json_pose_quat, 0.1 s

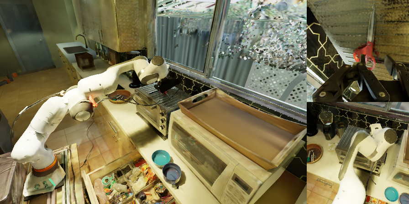R 847 52 326, 44 46 -77, -90 17 -41, 42. Camera 301 -810 822, 40 76 -52, 89 -46 0
{"arm": {"position": [0.847, 0.052, 0.326], "rotation": [0.336, -0.643, 0.688, 0.019], "gripper": 0.042}}

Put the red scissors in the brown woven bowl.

{"arm": {"position": [0.853, 0.058, 0.314], "rotation": [0.340, -0.611, 0.713, 0.044]}}
